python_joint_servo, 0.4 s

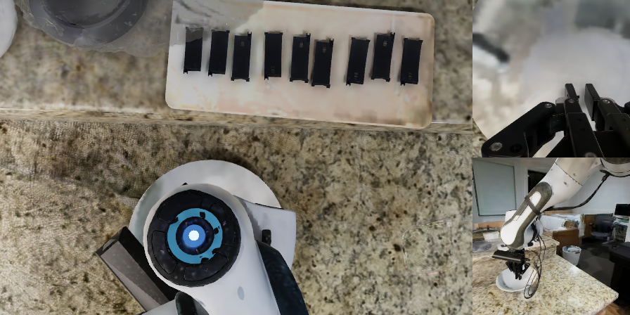R joints 24 24 1 -116 -1 141 76, 548 255 24, 0 -1 -100, 76 65 -1, 16. Camera 554 222 803, 12 1 -99, 3 -100 -1
arm.servo_j([0.424, 0.416, 0.012, -2.020, -0.021, 2.457, 1.318])
arm.gripper.move(0.016)

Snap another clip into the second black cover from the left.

arm.servo_j([0.372, 0.407, 0.060, -2.010, -0.037, 2.437, 0.954])
